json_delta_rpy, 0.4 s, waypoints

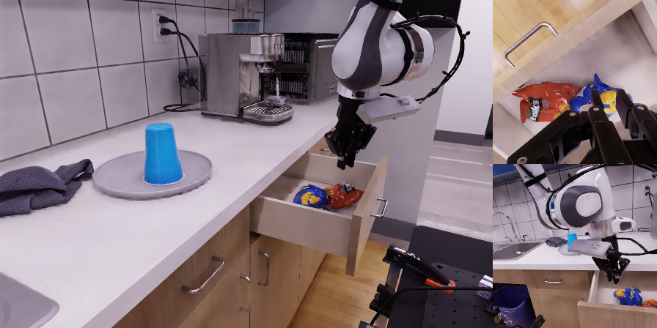R 367 -337 22, 9 -14 -99, 53 85 -7, 21. Camera 177 443 317, 48 -80 -36, -86 -51 0

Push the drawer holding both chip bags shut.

{"arm": {"position": {"x": -48.8, "y": 16.2, "z": 8.5}, "rotation": {"roll": 12.7, "pitch": -7.7, "yaw": -26.4}, "grip": 0.25}}
